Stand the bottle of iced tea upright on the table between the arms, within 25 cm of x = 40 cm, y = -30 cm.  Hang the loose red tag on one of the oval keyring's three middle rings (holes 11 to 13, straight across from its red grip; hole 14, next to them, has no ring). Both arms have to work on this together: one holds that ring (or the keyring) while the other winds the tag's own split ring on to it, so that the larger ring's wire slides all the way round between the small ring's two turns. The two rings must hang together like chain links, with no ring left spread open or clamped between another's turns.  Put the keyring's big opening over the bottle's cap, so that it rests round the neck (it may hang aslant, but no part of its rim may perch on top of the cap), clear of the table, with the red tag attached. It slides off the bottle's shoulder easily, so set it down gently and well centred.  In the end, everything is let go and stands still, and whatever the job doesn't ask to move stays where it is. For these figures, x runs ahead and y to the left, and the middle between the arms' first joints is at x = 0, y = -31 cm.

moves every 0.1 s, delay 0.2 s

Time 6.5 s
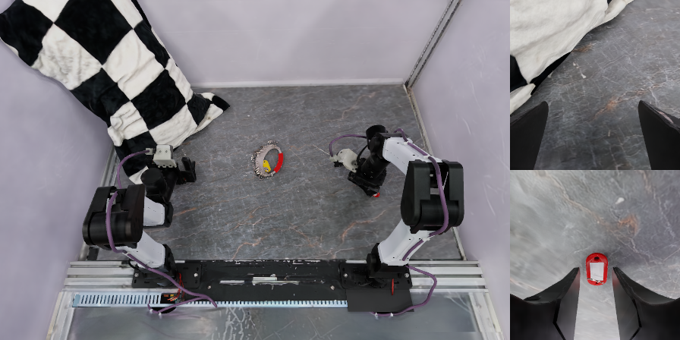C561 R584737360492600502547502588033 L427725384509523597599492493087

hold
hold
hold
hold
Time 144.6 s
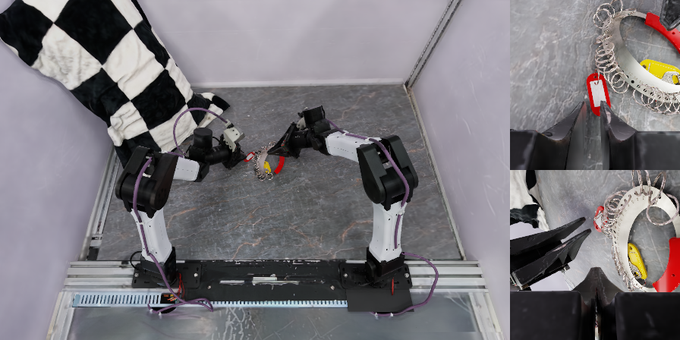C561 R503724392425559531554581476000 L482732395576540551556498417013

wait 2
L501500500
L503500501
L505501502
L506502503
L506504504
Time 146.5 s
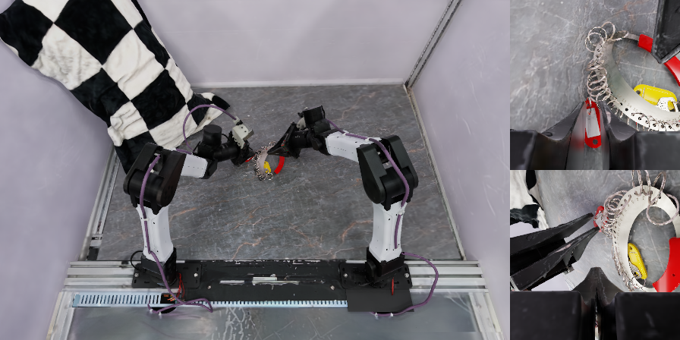C561 R503724392425559531554581476000 L489732397578539549554498416013

L495507503499497502500
L495507502499497502500
L496506501
L497504501
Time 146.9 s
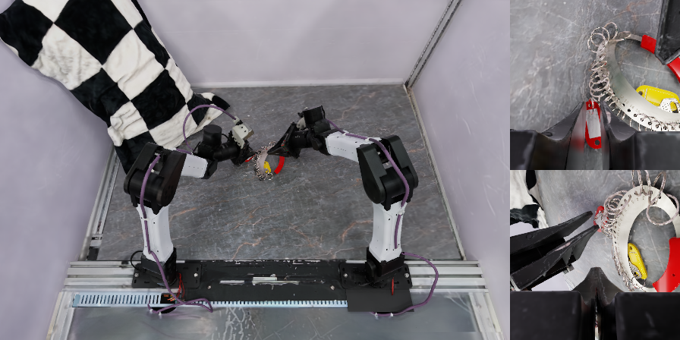C561 R503724392425559531554581476000 L489732398577539550555498417013

L498502500
hold
hold
hold
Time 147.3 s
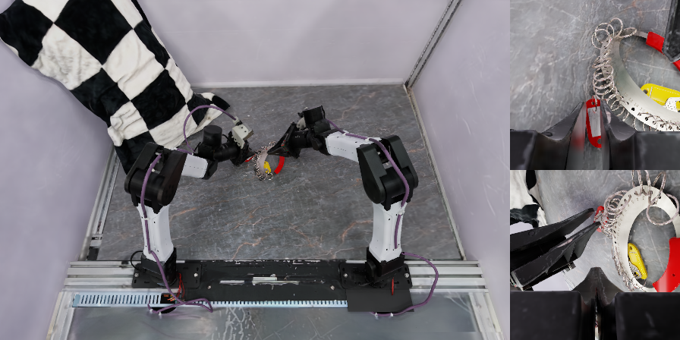C561 R503724392425559531554581476000 L488733399576540552557499418013

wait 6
L500501498
L500502497
L499502497
L498502497
L498502498
L500500498
hold
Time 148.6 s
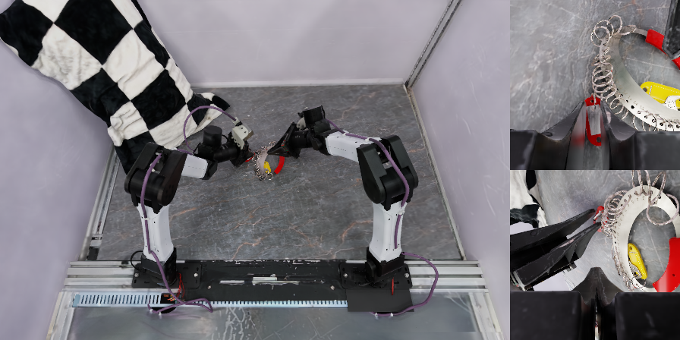C561 R503724392425559531554581476000 L488734398576540551557498418013

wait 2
L500499499501500499495
L500499500501500499495
L500498501501500499495
L501498501500500500495
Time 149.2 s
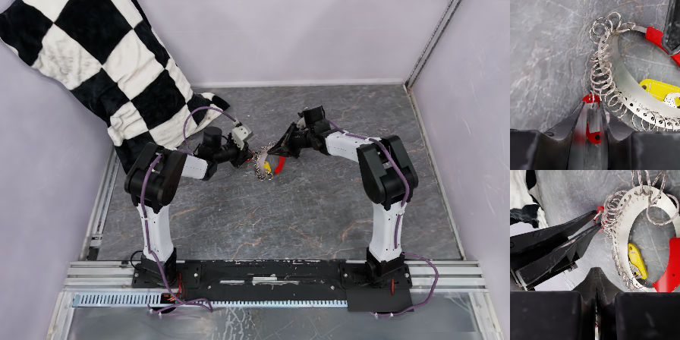C561 R503724392425559531554581476000 L488735397576541551557498418009

L501499500500501500495
hold
hold
hold
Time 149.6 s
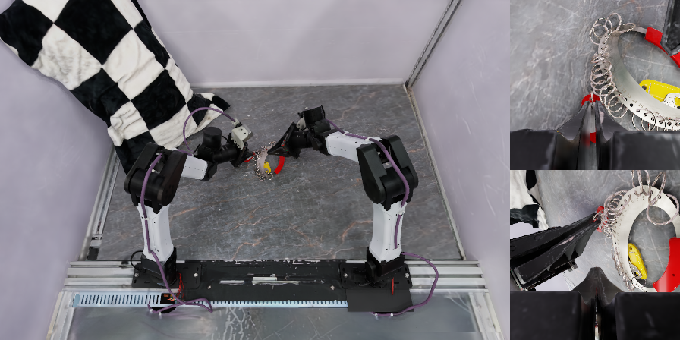C561 R503724392425559531554581476000 L488734397576540552557499418003

L501499500500501500505
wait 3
L498498499498498502500
L496498498497495504500
L491497497494491508500
L485496495491486512500
L485496495488485515500
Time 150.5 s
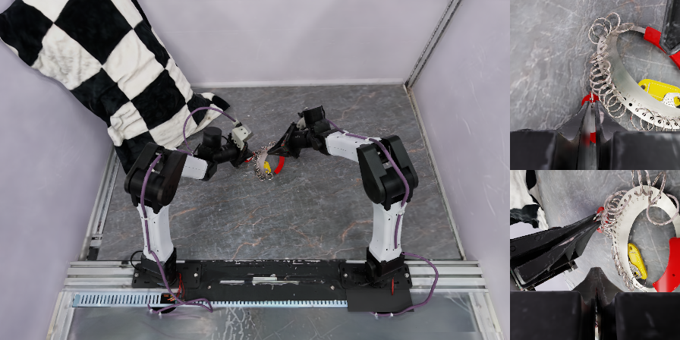C561 R503724392425559531554581476000 L487734397575541551557498418003

L486497496486484516500
L486497498485484517500
L485498497484484518500
L484500494483484519500
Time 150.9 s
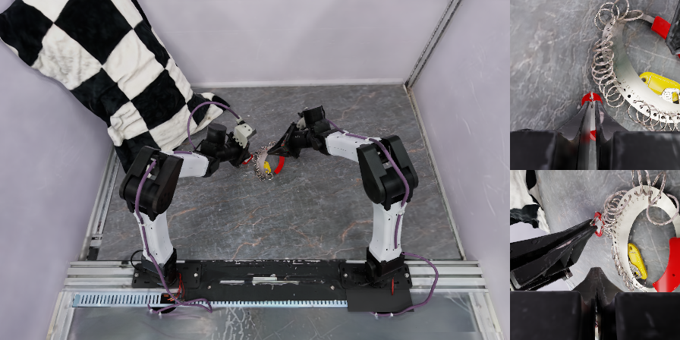C561 R503724392425559531554581476000 L486734396565555553565498424003

L483499492482484519500
L484500491482484519500
L484504491481484519500
L485510491479484518500
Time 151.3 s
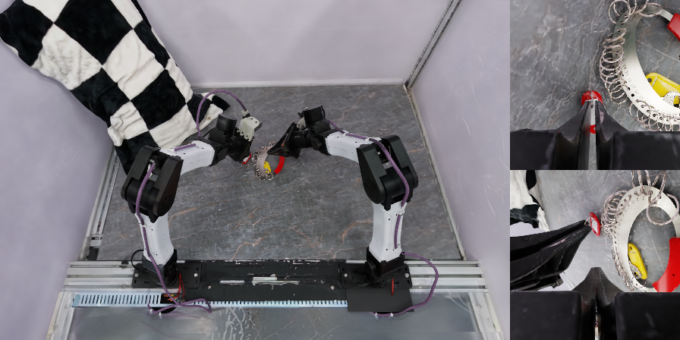C561 R503724392425559531554581476000 L484732396550570551573498432003

L485517490477484519500
L484519488476484519500
L485516487476484519500
L485513486476484518500
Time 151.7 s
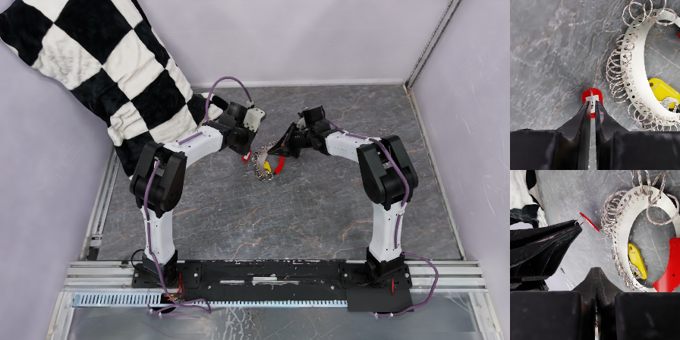C561 R503724392425559531554581476000 L484730398535583544581498441003

L485511486476484517500
L485511484475485517500
L484511483475485517500
L484511481477487516500
